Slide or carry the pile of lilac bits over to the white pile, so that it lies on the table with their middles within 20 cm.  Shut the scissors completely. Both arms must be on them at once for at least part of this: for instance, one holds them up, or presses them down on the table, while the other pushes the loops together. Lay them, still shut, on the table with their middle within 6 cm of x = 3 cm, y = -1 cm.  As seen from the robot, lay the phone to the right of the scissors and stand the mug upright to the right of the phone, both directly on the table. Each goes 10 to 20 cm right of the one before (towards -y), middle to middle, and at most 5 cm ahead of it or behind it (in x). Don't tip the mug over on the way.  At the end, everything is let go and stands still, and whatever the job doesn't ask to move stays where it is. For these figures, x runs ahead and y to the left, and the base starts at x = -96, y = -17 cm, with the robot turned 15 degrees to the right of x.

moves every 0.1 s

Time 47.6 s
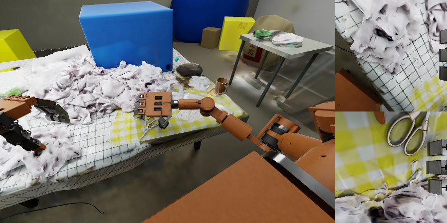C542 R483646393525590535554517417077e601625336 L386605332516594469452535580110e382620237 E471543

R499501501500500500492
R499501501
R498500500
R499501500500500500491
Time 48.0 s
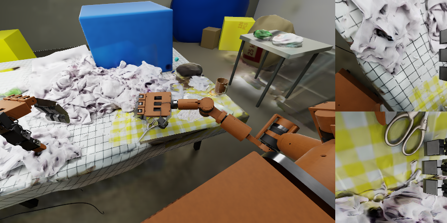C542 R482646393525591534553517417068e600625336 L386605332516594469452535580110e382620237 E471543

R499501501500500500491
R500501500500500500496
R500501500501500500495
R500501500500500500496
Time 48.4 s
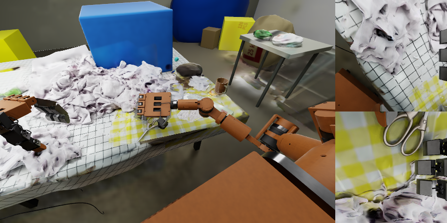C542 R482646393524591534553517417055e600626336 L386605332516594469452535580110e382620237 E471543

R500500500500500500494
hold
hold
hold
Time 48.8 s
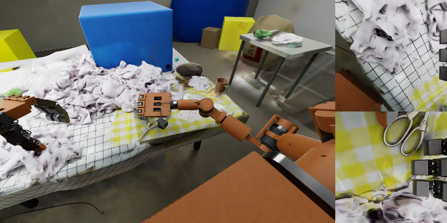C542 R482646393524591534553517417053e600626336 L386605332516594469452535580110e382620237 E471543

hold
R500499501
R500497501
R494498498
R487499496
R481499494500501500500
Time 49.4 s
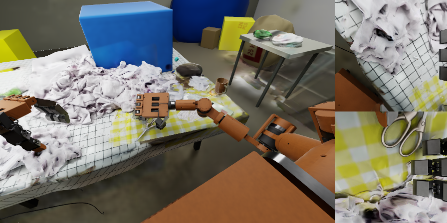C542 R478646392525590535553517417052e597626336 L386605332516594469452535580110e382620237 E471543

R477499492500502500500
R473499492501503500500
R471499491501503500500
R470498491500503500500
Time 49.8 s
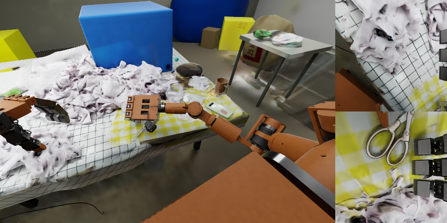C542 R467647388527590534550517415052e589626336 L386605332516594469452535580110e382620237 E471543

R470498491500503500500
R470498491501503500500e471503493
R469498491501503500500e470502491
R469499490500503500500
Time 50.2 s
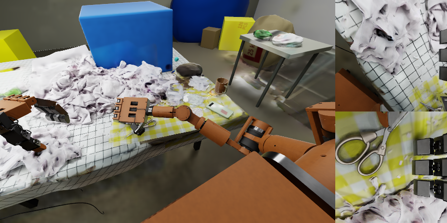C542 R454647384528590532546517413052e578627334 L386605332516594469452535580110e382620237 E471543

R470499490500503500500
R470499490501503500500
R470498490501503500500
R472498490
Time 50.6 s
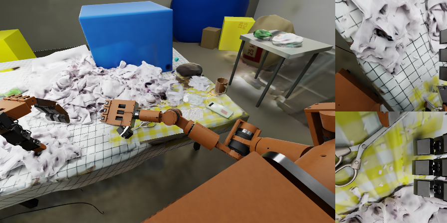C542 R442647380530590531542517411052e566627330 L386605332516594469452535580110e382620237 E471543

R473498491500502500500
R478499493
R482499494
R490499496
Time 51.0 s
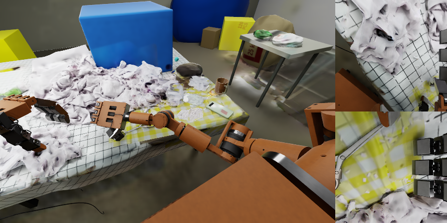C542 R434647378530590531540517410052e558625327 L386605332516594469452535580110e382620237 E471543

R497499499
hold
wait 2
R504490501500502500500
R509482502500503499500
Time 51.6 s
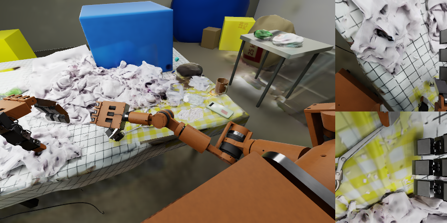C542 R434646377531590530540516410052e557625326 L386605332516594469452535580110e382620237 E471543

R520479505499505497505
R528476507498507497505
R537475511498509496500
R543474513498511496505
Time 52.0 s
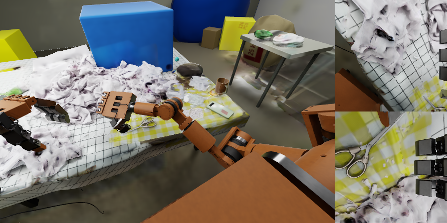C542 R447634380538590523529511405059e557627323 L386605332516594469452535580110e383620238 E471543

R549478513498513496511 L520502508500503500500
R553481513497515495506e509501504 L540506516501506501500
R556487514496516496506e512501507 L547506518501508501500
R558489517497516496508 L546506518501508501500
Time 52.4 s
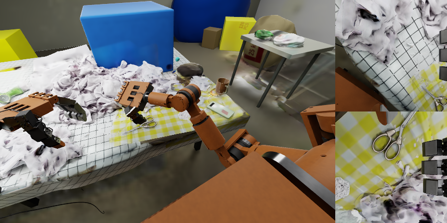C542 R470626386546588508508505400072e560628322 L402608338511594468459533585110e390620241 E471543

R558494516497517497506 L545506518501507501500e528498513
R557497515498518498507 L546506518501507501500e529497513
R555500514498518499506 L546506519501507501500
R554500514498518499507e518504503 L546507518501507501500
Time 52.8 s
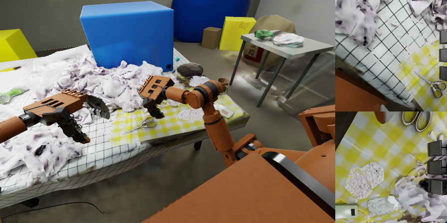C542 R493626392548587492482501402084e564630321 L421612346506595469468532589110e401619245 E471543

R551500513499518500500e519503504 L545509518501507500500
R550499513500518500500 L546510517501507500500
R549500512500518501500 L545513516501507501500
R547500512501517501500 L544515516501507501500e507494505
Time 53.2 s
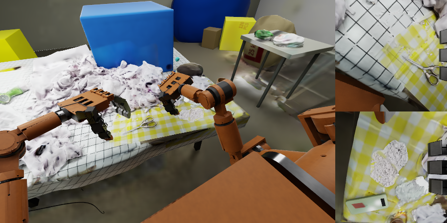C542 R514626397543588479456500410084e571632320 L440618354502595470477530593110e409617249 E471543

R546500512502517501500 L544517516501507500500e503493505
R545500511502518501500 L543519516501507501500
R543501511502518501500e514503498 L543519516501506501500
R542501510503518501500e515502499 L543517516501506500500
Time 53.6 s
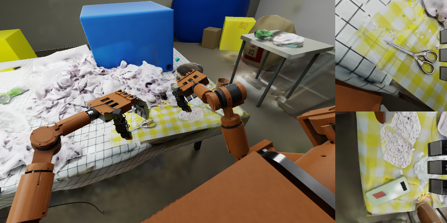C542 R533626402534589471434501425084e575634318 L458627361497596471485528595110e414613252 E471543

R542501510504518501500 L541517514501506500500e506486511
R541503510504517500500 L538517513500505500500e503484512
R539505510504517500500 L532516514500504500500
R540505510505518500500 L530515513500503500500
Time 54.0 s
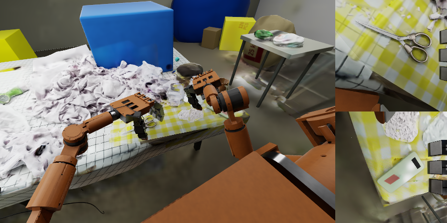C542 R550628406525592469417504445084e579635316 L474635366493596473492527596110e418607257 E471543

R539505509505517499500 L525514510
R538506509504517499500e510501498 L521512509e506486508
R537507509505517499500e509500500 L511506505e497491505
R537507509505517499500 L502498502
